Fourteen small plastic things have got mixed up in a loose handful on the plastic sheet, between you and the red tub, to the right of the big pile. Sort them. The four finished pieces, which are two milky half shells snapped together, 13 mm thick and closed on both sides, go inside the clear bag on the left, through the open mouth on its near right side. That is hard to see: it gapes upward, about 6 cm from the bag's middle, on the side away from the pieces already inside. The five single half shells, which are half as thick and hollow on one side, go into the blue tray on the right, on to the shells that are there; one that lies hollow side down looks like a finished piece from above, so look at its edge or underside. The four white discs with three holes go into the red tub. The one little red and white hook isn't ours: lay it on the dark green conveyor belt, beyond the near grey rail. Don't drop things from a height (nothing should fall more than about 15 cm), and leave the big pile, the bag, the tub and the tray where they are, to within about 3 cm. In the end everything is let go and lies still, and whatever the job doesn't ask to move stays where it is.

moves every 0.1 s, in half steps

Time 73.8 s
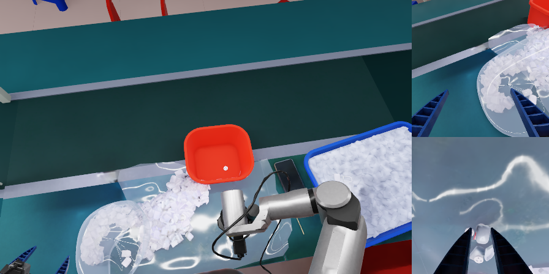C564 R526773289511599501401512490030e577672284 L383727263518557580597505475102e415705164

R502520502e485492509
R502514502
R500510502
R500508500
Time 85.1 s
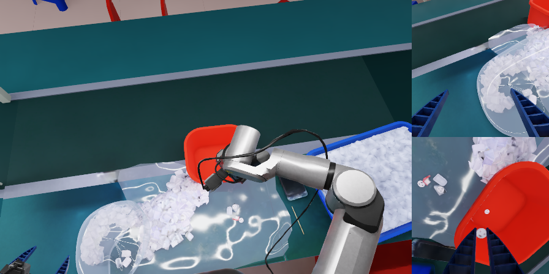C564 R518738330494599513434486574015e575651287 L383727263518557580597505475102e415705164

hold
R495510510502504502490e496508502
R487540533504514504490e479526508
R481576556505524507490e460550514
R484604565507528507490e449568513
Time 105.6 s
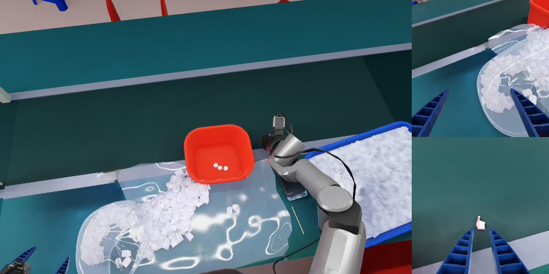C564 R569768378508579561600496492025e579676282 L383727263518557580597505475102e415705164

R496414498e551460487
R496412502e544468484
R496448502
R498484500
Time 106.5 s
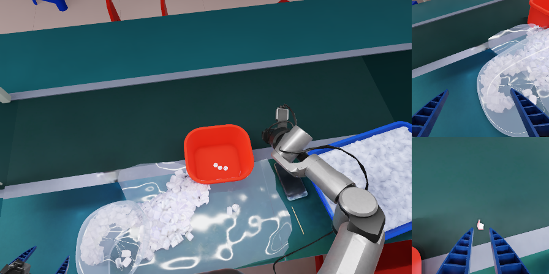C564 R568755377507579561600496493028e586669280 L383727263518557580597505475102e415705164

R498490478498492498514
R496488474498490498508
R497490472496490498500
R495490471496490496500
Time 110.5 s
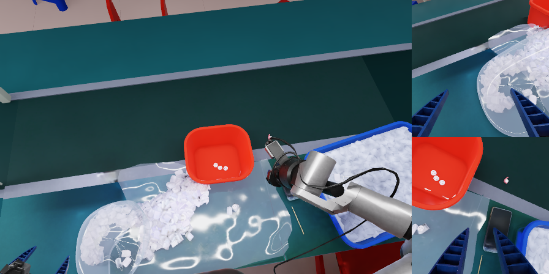C564 R559733330492590542585484550039e608645259 L383727263518557580597505475102e415705164

R497494492500496500500
R499496494
R499496494498498500500
R497496494
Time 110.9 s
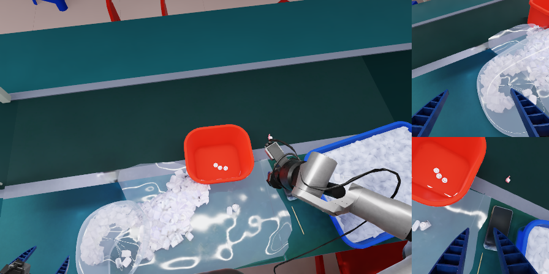C564 R559732329492591541584485551039e609644258 L383727263518557580597505475102e415705164

R496494496500496498500
R497496494
R499496494
R499496494500498500500
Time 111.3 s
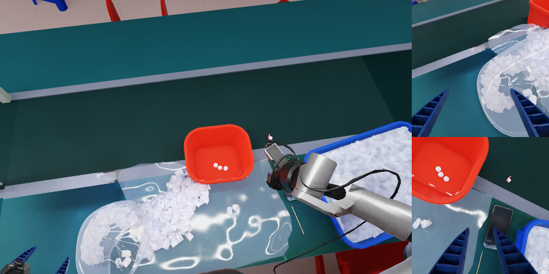C564 R559732328492591541583484553039e609644258 L383727263518557580597505475102e415705164

R499496494
R497496494498496500500
R497496494
R498494498
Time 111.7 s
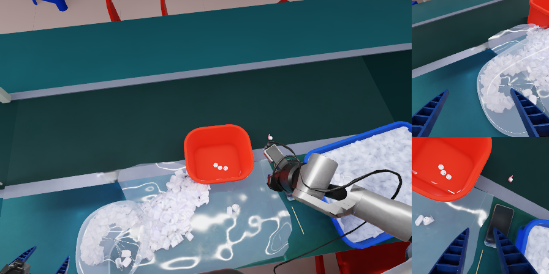C564 R558731326491591540582484555039e609643257 L383727263518557580597505475102e415705164

hold
hold
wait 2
R494508497498496498500e497506506
R477528492494486497500e490520521
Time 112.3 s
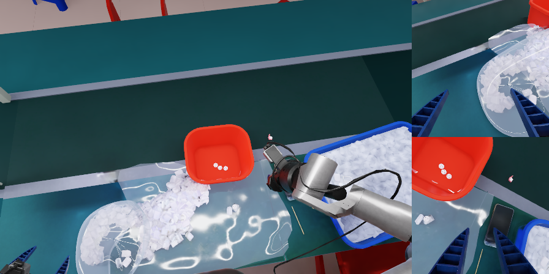C564 R557732326491592539581484557039e608644259 L383727263518557580597505475102e415705164

R451558483486474495500e478540542
R432582473481462490500e462556563
R415594462477452488500e447564573
R406598451475444486500e433568574
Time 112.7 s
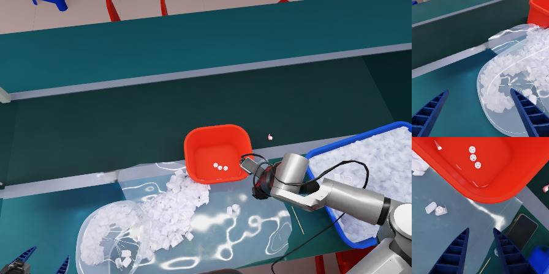C564 R544748320489597523559488580039e600655270 L383727263518557580597505475102e415705164

R403598441475438484500e419568573
R408590435477438484500e412562564
R420576436481440484500e411552554
R435560444485446485500e416540542
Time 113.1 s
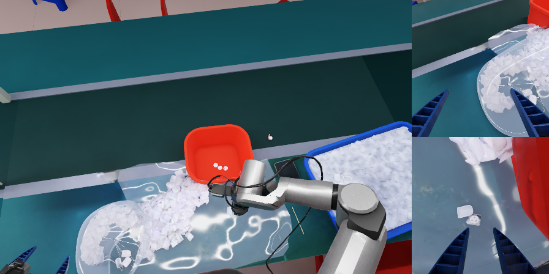C564 R526765307495600504518497598039e584666282 L383727263518557580597505475102e415705164

R454544457489458487500e431530530
R472526475493474491500e456518516
R489512491496490496500e481508506
R496504498
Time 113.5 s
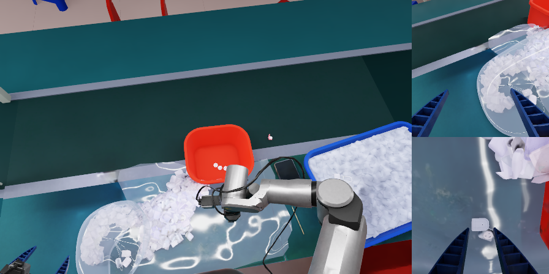C564 R521769303500600500502500600039e576670285 L383727263518557580597505475102e415705164

hold
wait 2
R498512496
R498520496
R498526496
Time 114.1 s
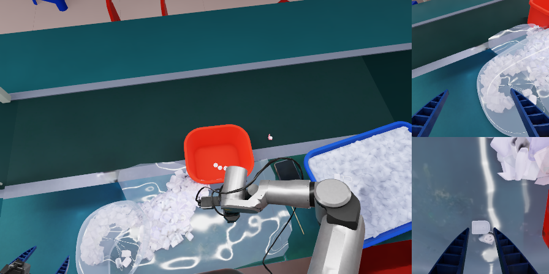C564 R521772303500600500502500600039e575671285 L383727263518557580597505475102e415705164

R500526498
R500522498
R500516498
R500512498
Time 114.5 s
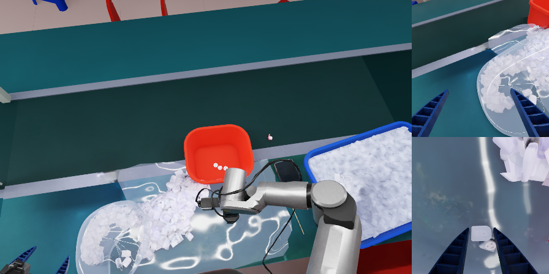C564 R521775302500600500502500600039e574673285 L383727263518557580597505475102e415705164

R500510500
R500506500500500500461
R500502498500500500461
R500502498500500500470
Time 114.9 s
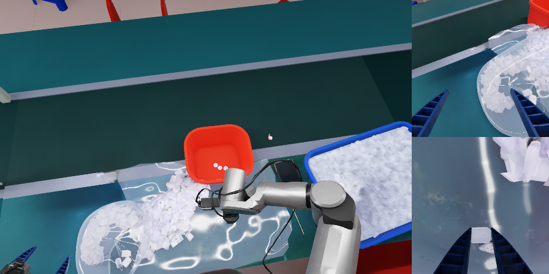C564 R521776303500600500502500600030e574673285 L383727263518557580597505475102e415705164

R500502498500500500470
R500502500500500500470
R508472503
R518444506
R548430525504504498490
R573434533507508495490e551434489
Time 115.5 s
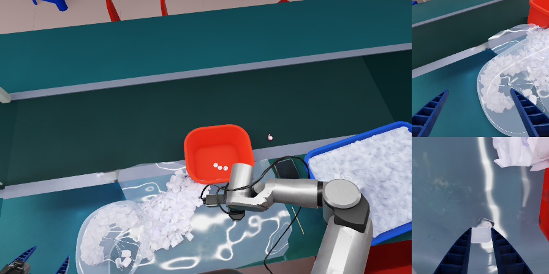C564 R528766304501600500504500600030e580666284 L383727263518557580597505475102e415705164

R589436537505510492490e552432483
R589438537505508494490
R591438539505508494490
R589438537505510494490
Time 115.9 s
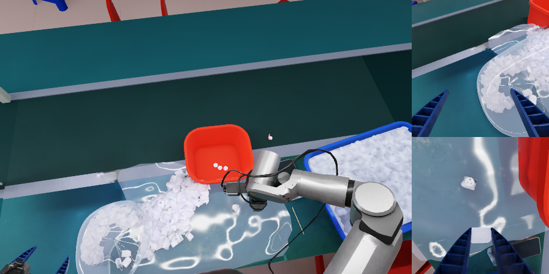C564 R546754311506600502509498600030e590655279 L383727263518557580597505475102e415705164

R589438539505510494490
R591438537505510494490
R589436539505510494490
R589436539505510494490e525454470
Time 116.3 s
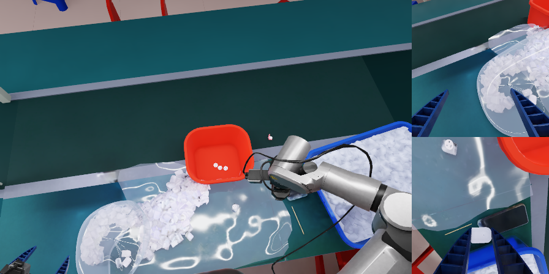C564 R564742317510599503515496599030e597647273 L383727263518557580597505475102e415705164

R552460525504506496490e512468483
R519486512
hold
hold
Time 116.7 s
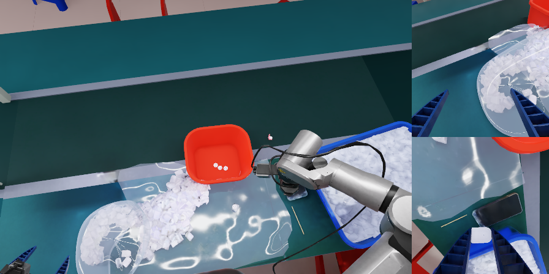C564 R569739319512599504517494598030e599644271 L383727263518557580597505475102e415705164

hold
R533510509504502498490e509502491
R620536523509506489490e527506470
R735558520512508475490e545508448
R810554493509506465490e551504432
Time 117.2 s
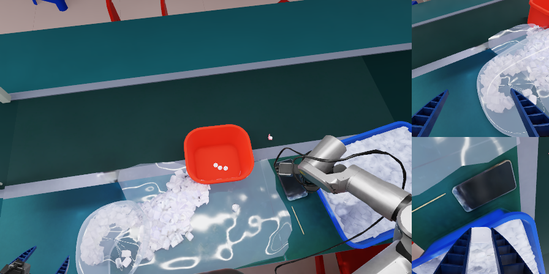C564 R599747325522597513515484597030e604645265 L383727263518557580597505475102e415705164

R703528477502506476490e530500457
R676510462500504476490e521496464
R647502472502496478490e517496469
R608498466498504484490e512496477
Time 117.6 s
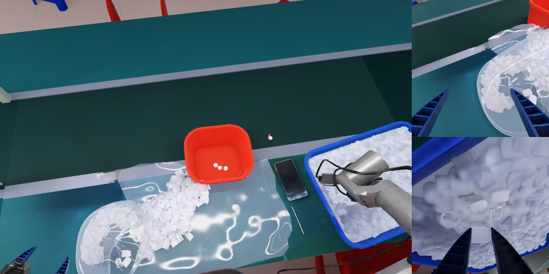C564 R634749319538592513513480597030e609644257 L383727263518557580597505475102e415705164

R519500492
hold
hold
hold
R498500500500500500514
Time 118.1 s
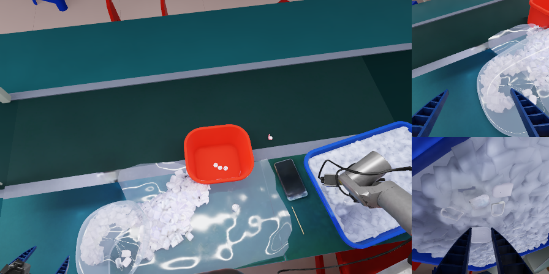C564 R635749319539591513514481597031e609644257 L383727263518557580597505475102e415705164

R500500500500500500510
R500500500500500500508
hold
hold
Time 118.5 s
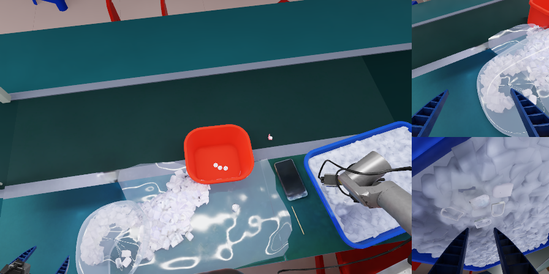C564 R635749319539591513514481597040e609644257 L383727263518557580597505475102e415705164

hold
R490478499500498502500
R482456496498496504500
R458444498497488510484
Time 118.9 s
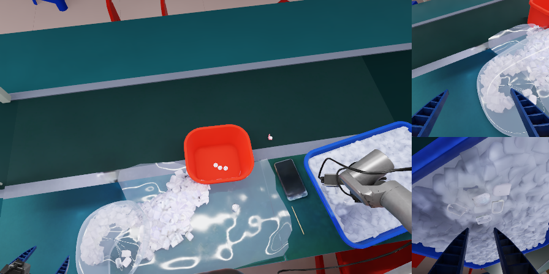C564 R633745318537592512512482598040e610642255 L383727263518557580597505475102e415705164

R434446498495482516484
R454466500495488510491
R487486505
hold
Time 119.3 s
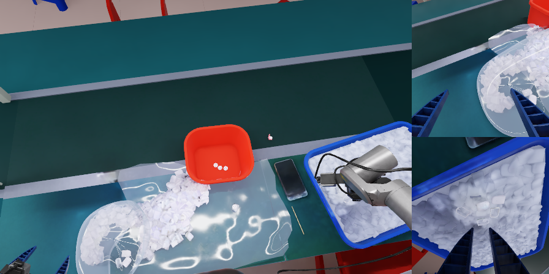C564 R625738317530595511506486599024e610639253 L383727263518557580597505475102e415705164

hold
hold
R485506505e497504506
R442526515499496506500e492514525
R381552525495488512500e479530550
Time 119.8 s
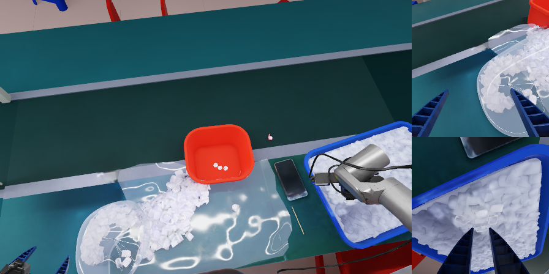C564 R617742319528595511505487599024e608641256 L383727263518557580597505475102e415705164

R329570526493482515500e465546571
R287580518490478519500e450554584
R263578500488474521500e436560586
R255570477488474519500e424560583
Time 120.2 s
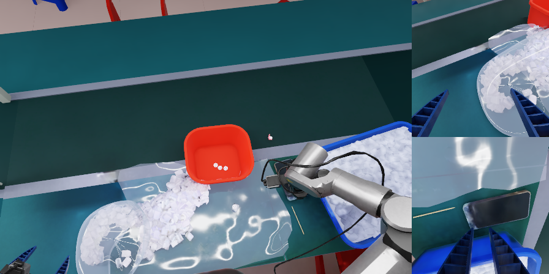C564 R575757321514599507492494599024e598652272 L383727263518557580597505475102e415705164

R259560457488474519500e415558574
R281546441488476517500e414552560
R317532435491480513500e421544547
R361520443493482511500e437532532
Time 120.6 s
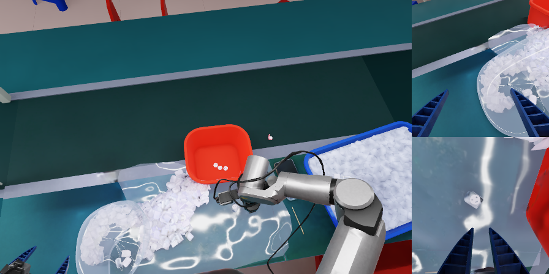C564 R533766309502600501478499597024e582662284 L383727263518557580597505475102e415705164

R417510462495488508500e462518517
R469504485e485508507
R494500497
hold
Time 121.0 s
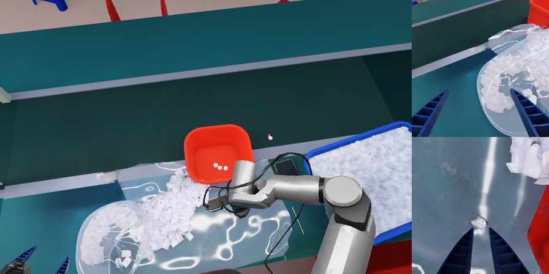C564 R526767306500600500474500597024e578664285 L383727263518557580597505475102e415705164

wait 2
R500510500
R498522500
R498528498
R500524496
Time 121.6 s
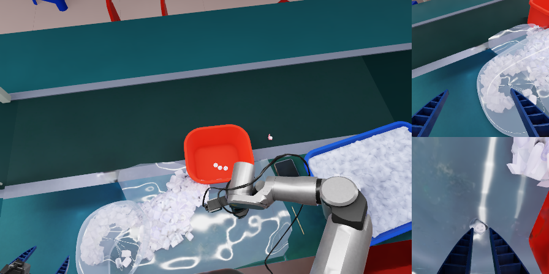C564 R526771306500600500474500597024e577666285 L383727263518557580597505475102e415705164

R502520498
R502518498
R502512498
R500510498
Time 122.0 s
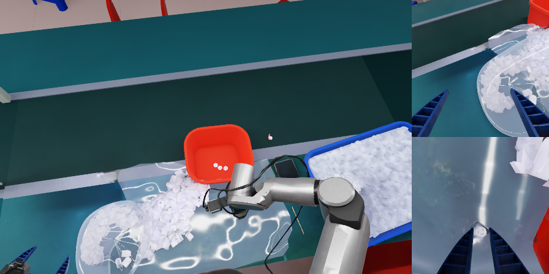C564 R526773306500600500474500597024e577667285 L383727263518557580597505475102e415705164

R500506498500500500475
R502504498500500500476
R502502498500500500485
R502502498500500500485
R502502498500500500485
R502472498
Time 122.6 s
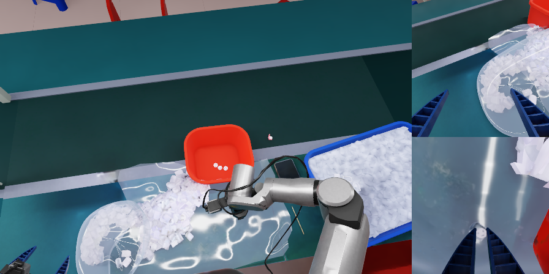C564 R526773306500600500474500597016e577666285 L383727263518557580597505475102e415705164

R502442498
R497408508510490501490
R495390510516480502490
R483390529518476502490
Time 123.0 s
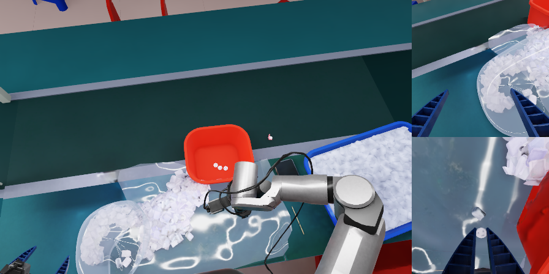C564 R526758306500600505468496595016e581658285 L383727263518557580597505475102e415705164

R471400550516478502490
R461414571514484503490
R456424584514486503490
R452430586512488501490e456462516
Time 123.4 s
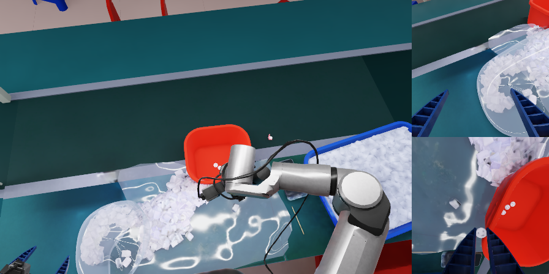C564 R519739320497599515454486588016e577649286 L383727263518557580597505475102e415705164

R450430584512488501490e450460515
R452428588514486501490
R454430586512486501490
R469458551508494503490
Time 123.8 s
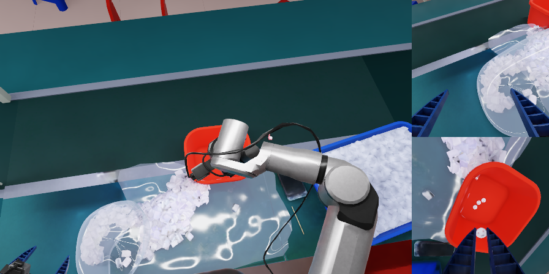C564 R510726336495597522447479582016e569643289 L383727263518557580597505475102e415705164

R486484517
hold
hold
hold
R493522509500496500490e489514505
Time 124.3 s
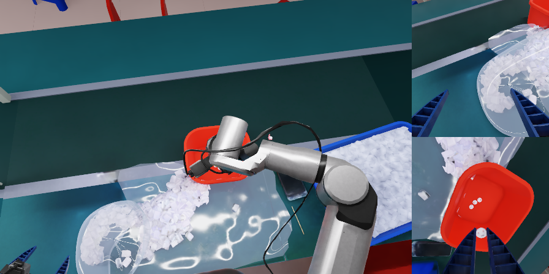C564 R509726338494597523446478581016e567645289 L383727263518557580597505475102e415705164

R483578529500486500490e473548513
R478644542500474498490e454588516
R484684537499470494490e447614511
R494678520499472492490e450610499
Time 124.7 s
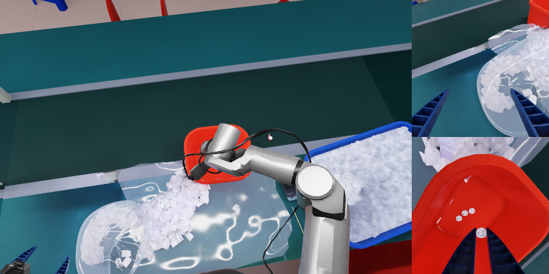C564 R504748346491597523433477570016e560658292 L383727263518557580597505475102e415705164

R502626502501482494490e468576495
R504556496500494498490e488532495
R502514498
hold
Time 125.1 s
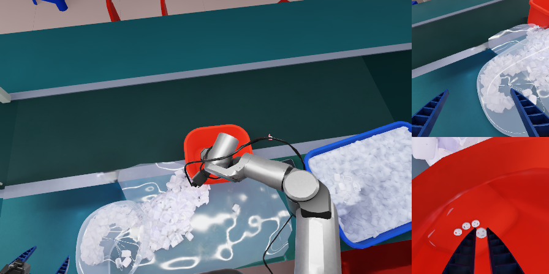C564 R505764346492597523427478565016e557667291 L383727263518557580597505475102e415705164

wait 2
R500500500500500500515
R500500500500500500515
R500500500500500500512
hold
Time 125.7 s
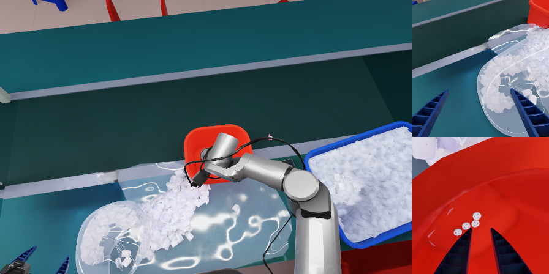C564 R505764346492597523427478565029e557667291 L383727263518557580597505475102e415705164

hold
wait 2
R500472500498498500500
R500442500496496498500
R507418493494490495500
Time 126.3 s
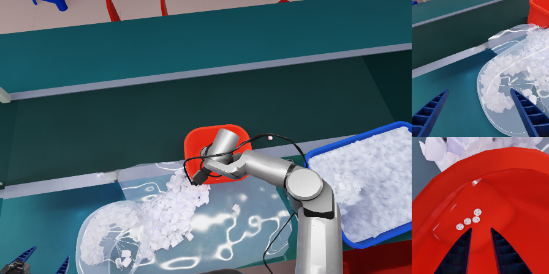C564 R505758344493598520425482563029e558663291 L383727263518557580597505475102e415705164

R514412475490484495500
R528424454492486495500
R536434441494490497500
R541444430494492497500
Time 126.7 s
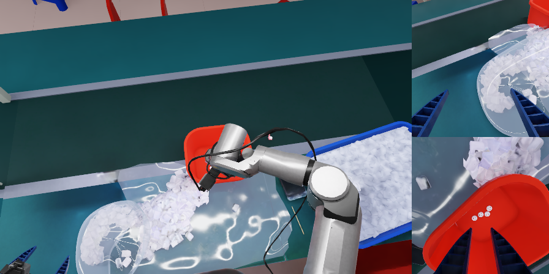C564 R511744334494599513419488557029e567654290 L383727263518557580597505475102e415705164

R541442432496492498500
R541444428494490497500
R541444430494490497500
R524464460e528462483
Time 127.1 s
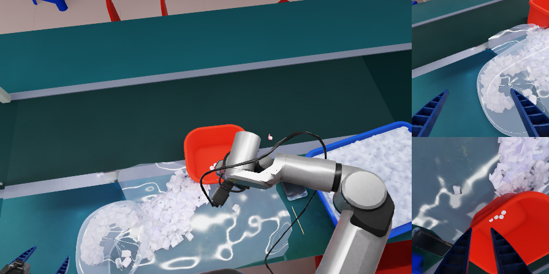C564 R519734320496600508416492553029e578646286 L383727263518557580597505475102e415705164

R507486493e505478494
R502496502
hold
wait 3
R506524499500500498500e500512502
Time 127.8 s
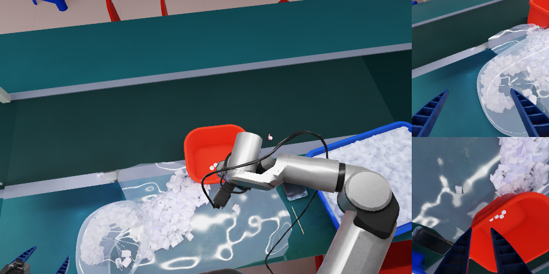C564 R519733319496600509415492553029e579645285 L383727263518557580597505475102e415705164

R517582486496496496500e497540506
R530646459491490493500e497574508
R539680431485486493500e500594502
R534666417484484495500e500592496
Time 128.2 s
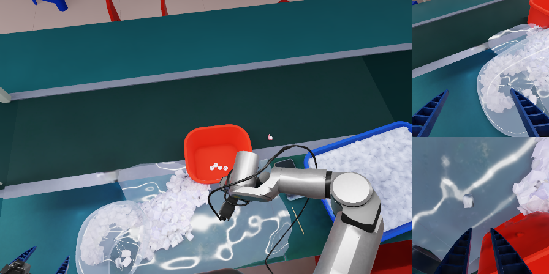C564 R525760312499600504411497546029e579656286 L383727263518557580597505475102e415705164

R525614432488488497500e501566494
R509550465494496497500e498530496
R501512492
hold
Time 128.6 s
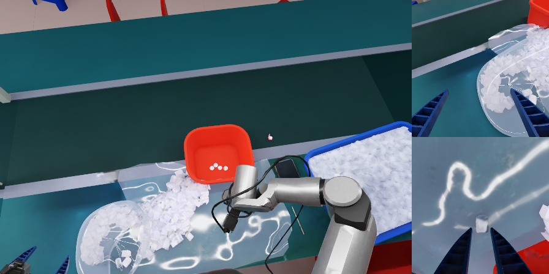C564 R527770305500600500410500543029e579664285 L383727263518557580597505475102e415705164

hold
hold
R498512500
R498522500
R500524500
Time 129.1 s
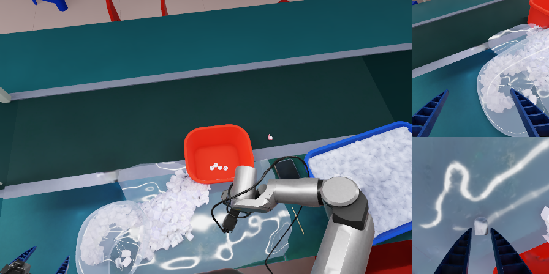C564 R527773306500600501410500543029e578665285 L383727263518557580597505475102e415705164

R500522498
R500520498
R500518498
R502512500
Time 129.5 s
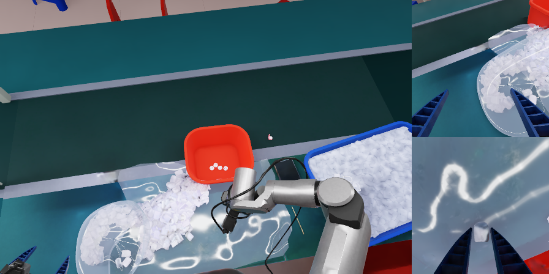C564 R527776306500600500410500543029e577667285 L383727263518557580597505475102e415705164

R500508500
R500506498500498500470
R500504498500498500470
R500502498498500500479
